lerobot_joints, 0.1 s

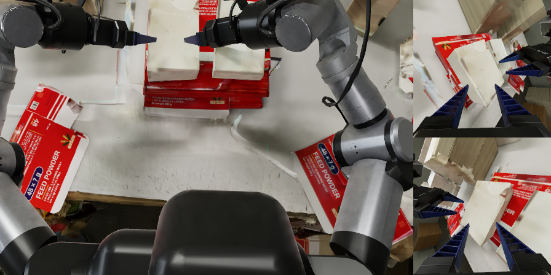R joints -73 -38 32 -75 -89 72 -73, 509 28 216, 24 73 -65, 48 -67 -57, 65. L joints -59 59 -23 -77 104 76 88, 505 148 218, 28 -71 -64, -43 -69 58, 65. Camera 137 -4 992, 18 1 -98, 3 -100 0
{"right_j1.pos": -73.2, "right_j2.pos": -38.0, "right_j3.pos": 31.7, "right_j4.pos": -75.5, "right_j5.pos": -89.2, "right_j6.pos": 71.8, "right_j7.pos": -72.6, "right_grip.pos": 63, "left_j1.pos": -58.5, "left_j2.pos": 59.1, "left_j3.pos": -22.6, "left_j4.pos": -77.2, "left_j5.pos": 103.6, "left_j6.pos": 75.7, "left_j7.pos": 87.6, "left_grip.pos": 63}

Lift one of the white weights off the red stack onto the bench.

{"right_j1.pos": -71.1, "right_j2.pos": -36.1, "right_j3.pos": 32.6, "right_j4.pos": -73.8, "right_j5.pos": -87.8, "right_j6.pos": 69.5, "right_j7.pos": -74.5, "right_grip.pos": 62, "left_j1.pos": -56.9, "left_j2.pos": 57.1, "left_j3.pos": -23.5, "left_j4.pos": -76.3, "left_j5.pos": 102.0, "left_j6.pos": 73.6, "left_j7.pos": 89.3, "left_grip.pos": 62}
